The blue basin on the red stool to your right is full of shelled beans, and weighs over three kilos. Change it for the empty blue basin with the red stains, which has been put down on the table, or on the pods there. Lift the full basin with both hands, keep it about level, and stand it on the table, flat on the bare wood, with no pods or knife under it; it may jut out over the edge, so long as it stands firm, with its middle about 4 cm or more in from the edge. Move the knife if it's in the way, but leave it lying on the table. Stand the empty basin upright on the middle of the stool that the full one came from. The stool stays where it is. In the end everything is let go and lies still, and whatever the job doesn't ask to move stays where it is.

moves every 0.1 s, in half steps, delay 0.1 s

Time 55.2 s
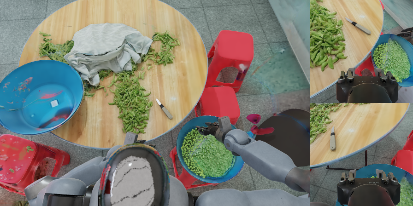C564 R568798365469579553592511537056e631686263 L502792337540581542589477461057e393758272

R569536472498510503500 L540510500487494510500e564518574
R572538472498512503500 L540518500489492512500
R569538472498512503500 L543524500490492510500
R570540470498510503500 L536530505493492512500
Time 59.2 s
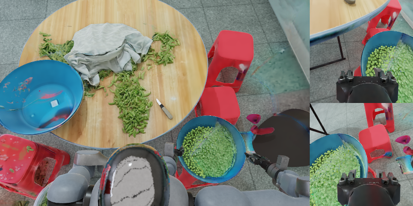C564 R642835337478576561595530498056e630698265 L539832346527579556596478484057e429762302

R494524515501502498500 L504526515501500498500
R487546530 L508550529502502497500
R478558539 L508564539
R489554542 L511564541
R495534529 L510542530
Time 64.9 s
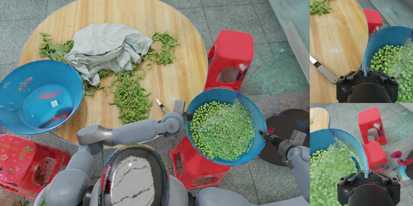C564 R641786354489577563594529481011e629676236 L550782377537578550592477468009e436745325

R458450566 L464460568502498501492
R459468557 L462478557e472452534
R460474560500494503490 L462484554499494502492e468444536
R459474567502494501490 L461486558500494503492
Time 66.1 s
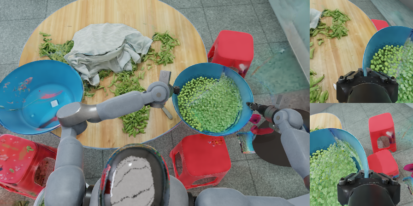C564 R624773388485577562595529487010e632686255 L532769406533578553594479473009e422722339

R459482574503494502490 L460492560498492499491e482462511
R461484571502492501490e493536555 L459494557500492500492
R460484570502492501490e489536557 L458498556499492502492
R458492569502494504490 L458500556497492500492
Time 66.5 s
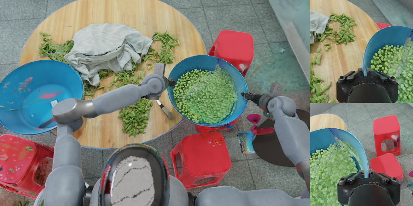C564 R619771401483577562595529490010e631691266 L526768415531578554595479476009e419717340

R458494566503494502490 L459502554497492500492
R460490570503494502490 L459502557498490499492e490474507
R460492575503492502490 L460502560500490497491e490470507
R460494570503492502490 L458504556500492500491
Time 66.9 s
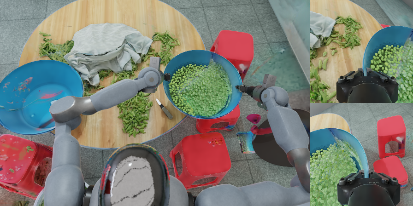C564 R613772413481577562596529493011e628696277 L520769424529578555595479479009e418715341

R460504563502494501490 L460516550500492500492
R464512553e478498559 L465524543500492500492
R467516547500494503490e479492554 L465526539497492500492
R471512538500494503490 L470524533497494500492e499484504
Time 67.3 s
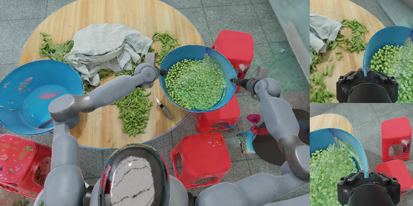C564 R608776424479577561596529496011e624698289 L514772433528578556596479482009e417712341

R479500527 L479512524e498478506
R481502518 L481512518
R481504518 L482514517
R481508515e493484520 L482518517
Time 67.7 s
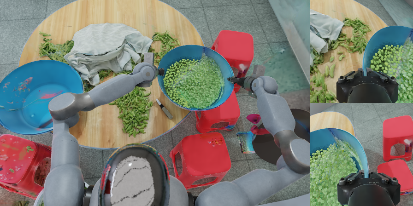C564 R607778427479577561596529497011e622698293 L513775435527578556596479482009e417711342

R483508512e494480518 L483520512498494499492
R486502512 L486518512e500490503
R486500515 L486512515e499484504
R482500514 L484508515
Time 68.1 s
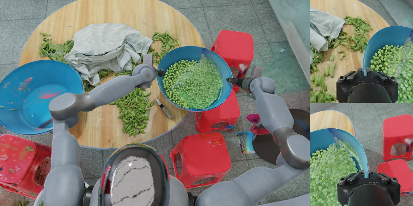C564 R606782428479577560596529497010e621697295 L513778435528578556596478483009e417711342

R482502514 L484508515
R483502509e494484515 L483508512
R484502508e495484514 L486508509
R485502504 L487508508
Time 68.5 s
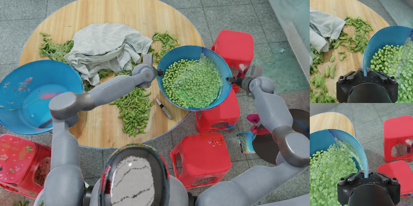C564 R606782429478576562595530497010e620696297 L512779436527578557596478483009e417710342

R485502504 L487506508
R485502504 L487506508
R485502504 L485506506
R486502502 L488506506
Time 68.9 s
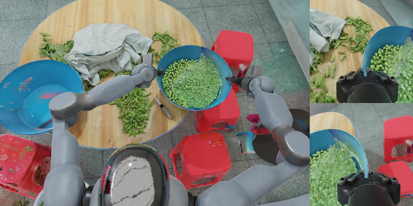C564 R606782430478576562595530497010e620695297 L512779437527578557596478483009e417710342

R487502500 L488506506
R487502500 L488504506
R488502499 L490504503
R488504499 L493502502
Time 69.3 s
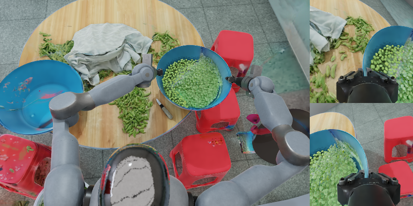C564 R605782430478576562595530497010e620695298 L512779437527578557596478484010e418710342

R490504500 L493502502
R491502498 L493502502
R491504498 L496502502
R494504498
R495504496
R495504496
R495504496
R495502496
R497502498
R497504498
R497504498
R497504498
R497504498
R497504498
R497504498500498500533 L500498500500500500532
R497504498500498500533 L500498500500500500532
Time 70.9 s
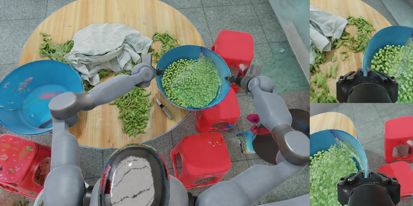C564 R604781430477575562595530498011e620695298 L511779438526578557596478485012e417710342

R502506497498500499527 L502504494497500500526
R519510492497502498509 L500520487496502502509
R519510492 L497518490
R516506495 L496512495
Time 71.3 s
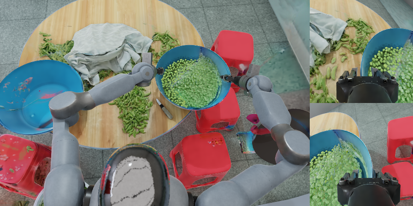C564 R602781431476575562595531500041e619695298 L512778438527578557596478485040e418710342

R511506496 L496506499
R505504496 L496504499
R508484483500500500505 L491484486500500500506
R513466470500500500505 L485464474500500500506
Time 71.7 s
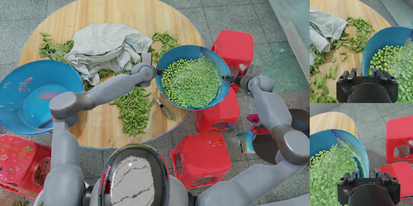C564 R604781430477575561595530499041e620695297 L511779437526578557596479485041e417709342

R517440455 L486436459
R510428450 L488418450
R504448468 L477434455498496493511
R496474489 L470454460491494488511
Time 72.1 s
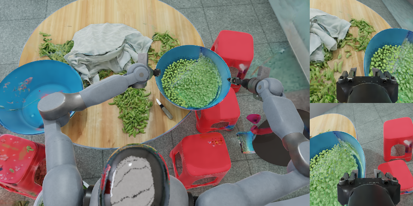C564 R609771421477576561595530498045e625690288 L506768429526579556597478486047e408707340

R491488498e501478498 L454470465485490486508
R501486498e501476498 L445472466485488486500
R506486499504500498500 L447474467485486486500
R504488501 L445478466486486485500
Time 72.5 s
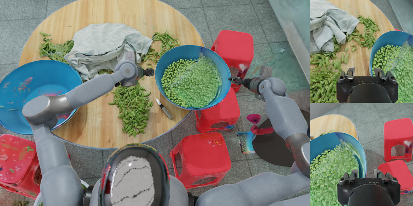C564 R609768420477575562595530499045e626687286 L495763422529582550595469497056e397705335

R503492500 L444476468486486485500
R503490502503500500500 L441480468485486486500
R506488502e501482498 L446478469486486485500
R506488502504500501500e500478500 L441480468488486486500e454516455
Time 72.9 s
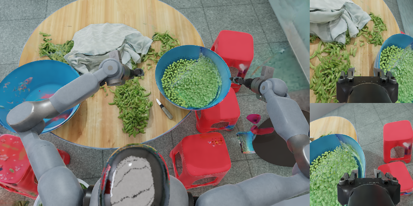C564 R610767419478575563595530499045e626686285 L484759415533584544591459510056e387704328

R505486504 L440482470488486486500e458520456
R506490502 L444484468488486486500
R506490505503500500500 L440484470490486487500
R509490504 L442482471490486487500
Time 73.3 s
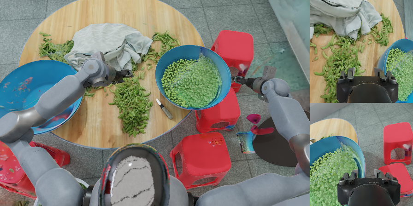C564 R611765420477573564595530499045e626684285 L471756409536584540585452524056e377706318

R509490504503500500500 L441484472491486488500e465512451
R509490504504500501500 L438484473493484490500e467516447
R510490503e500484500 L440488470491486488500
R510490503504502498500e500480500 L439486471493486490500
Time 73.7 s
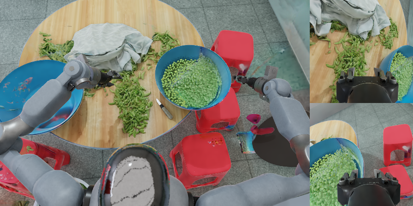C564 R613764420477572565595530500045e627683284 L459753403539584539577447536056e369707308

R511488506 L437484474494484491500
R502490507 L439486474496484492500e480528444
R504492505503500500500 L441490472498486493500
R508490506 L438492473498486493500
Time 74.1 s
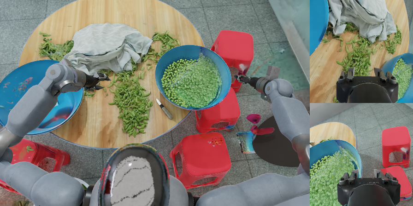C564 R615763421479571567596529499045e627681284 L446750398540583540569444546056e364709297

R506490505504500501500 L438492473499486494500
R509490504 L439492474502484494500
R511490506e498486503 L435494473502484497500
R509492504e498484506 L437494474502484497500
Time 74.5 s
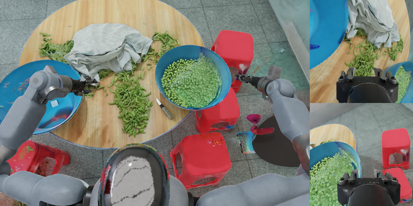C564 R616761421478570568595530500045e627681284 L432748393538581544562442553056e361715285

R508488509504500498500 L437496474504484498500
R507488508 L435496473504484501500
R508490506 L437496474504486501500
R508490506 L438500473504486501500e502522438
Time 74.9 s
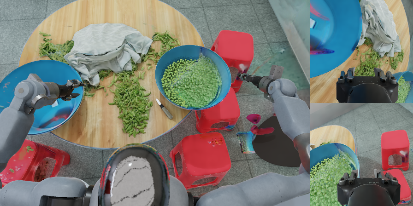C564 R618760422479569569596529500045e626679284 L418747388533579551555440558056e358715271

R509492504 L435502470506486502500e515548441
R505492506503500500500 L439502471506486502500
R507490508 L438502473506486505500
R508490506e496484509 L436502472506486505500
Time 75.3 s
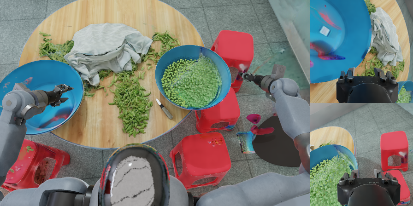C564 R620759423479569569596529500045e626679284 L405747383526578557550439561056e361722260

R508490506e496482509 L439502471508486503500
R507488508 L439502471506486505500e516516442
R507488508 L437504467506488505500e512502438
R508492506 L437504467505488506500
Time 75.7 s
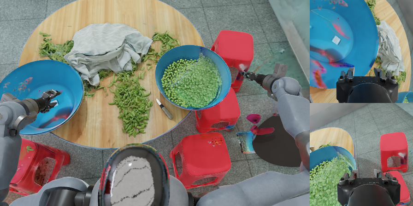C564 R621757423479569570596529500045e626677285 L392748377518576563547437562056e365729249

R508492506 L438508466504488505500
R507490508497498500500 L439506464505488506500e517502445
R505490506e492482517 L438506466504488505500e512490441
R508488509e491480516 L440510460501490506500
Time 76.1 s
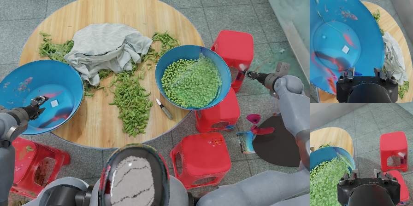C564 R623756424478569569596530500045e625676287 L379749371509574566544437564056e369731239

R511490506498500499500 L437510460501490506500
R510490507497500500500 L441510462501490506500e514488448
R504490508497500500500 L442510461501490506500e508474446
R505490506497500500500 L437516454498490506500
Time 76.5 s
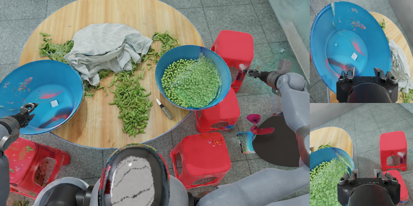C564 R624755425478570567596530500045e624674289 L368751363502574567542438566056e372730229

R504492505497498500500 L438516456498490506500
R505492506496498499500e487480520 L439512458498492506500e514482458
R506492505e486476522 L440514457499492504500e509472454
R505490506496500499500 L439516454496490505500
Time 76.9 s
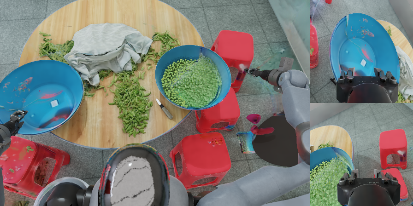C564 R625754425477572565595530500045e622672292 L356753355495574567542441569056e375728221

R506492505 L439520454496490505500
R504492505497500500500 L443516459496492505500
R503494502 L451516462498494503500e502460464
R501494506e487482518 L463510472499496502500e495448464
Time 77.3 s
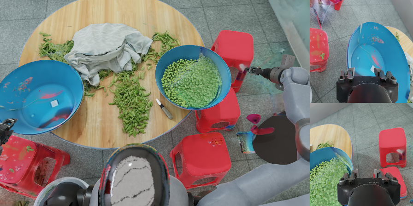C564 R626753426477574563595530499045e621670294 L346756347490575565540443572056e378726215

R500496503497498500500e485478519 L467514475496494502500
R502494504 L471512483
R505494504 L474510488499496502500e494464485
R502496501 L477510487e491452483
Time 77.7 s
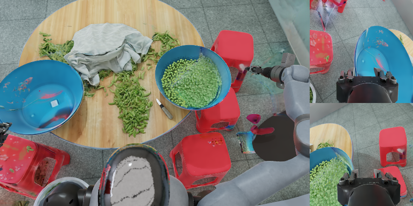C564 R626753426477575562595530499045e619667297 L340759343487576564539445574056e377719210

R499500502 L483508489
Re486480515 L484508491499498502500
R500498500e484478518 L486504492e494468491
R504496501 L486506492499498502500e491458488
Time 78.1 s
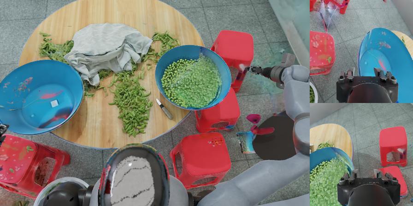C564 R626753426476575562595531499045e618666298 L337760341486576563539445574056e376714208

R503496502500500500500 L484506491
L489504494
L492502497e495480496
Re490486510 L495500496e495480496
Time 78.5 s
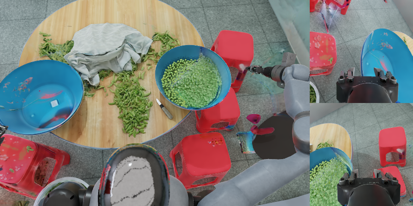C564 R627753426477575562595530499045e617665299 L336761340485577562538446575056e375709207

R499496502e491488508 L497500498
hold
hold
hold
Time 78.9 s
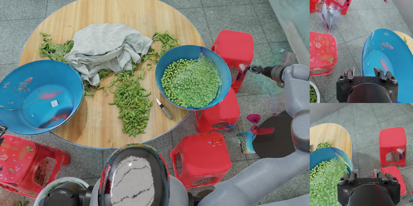C564 R627752426477575562595530499045e616663300 L335761340485577562538447575056e375707206

hold
hold
hold
hold
hold
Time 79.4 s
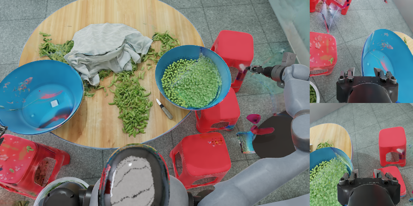C564 R627752426477575562595530499045e616663300 L335761340485577562538446575056e374706207

hold
L478510519498510499500
L456522535498522499500
L459520521498514499500e465456533
L467532520498504499500e467448530
L475548533497506500500
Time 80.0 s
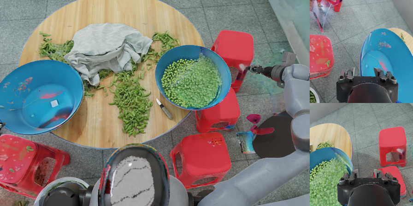C564 R627752426477575562595530499045e616663300 L330764346492576564545445571056e369702213

L479548531496506499500
L482546527e471470541
L491548536e471466545
L496548525497500500483
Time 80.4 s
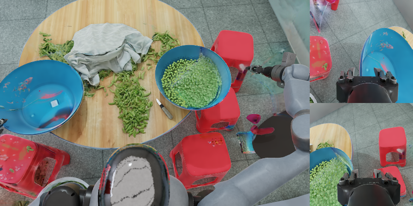C564 R627752426477575562595530499045e616663300 L326773355494577564547446569056e363697222

L496536515497500500483
L495518506499500502460
L499506502500500500460e495488506
L498502499500500500467e498488503
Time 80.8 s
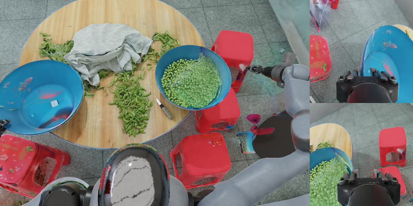C564 R627752426477575562595530499045e616663300 L326778357494577563547446570023e360694226

L500504497499500502487
L503502500500502500494
L503502500500502500494
L501502498500500500494
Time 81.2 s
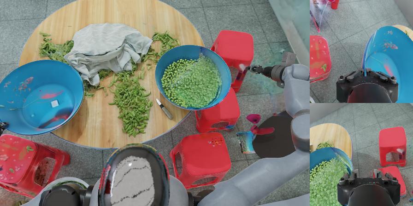C564 R627752426477575562595530499045e616663300 L326778357494577564547446570007e360693226

L501492498
L501482498
L506454502
L510430503e504480488
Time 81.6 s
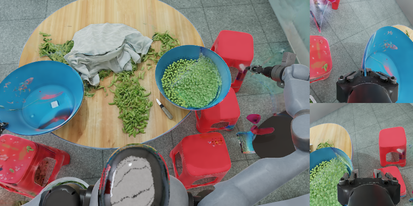C564 R627752426477575562595530499045e616663300 L326776355493578562547447571007e360693226

L520412510e505476486
L526410512
L542408511
L552398514503500500494
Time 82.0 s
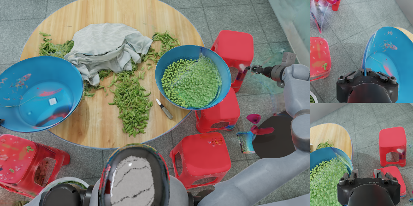C564 R627752426477575562595530499045e616663300 L329762355493578562547448572007e361690223

L568396519
L575402520
L584414521506506499494
L589422525506508499494
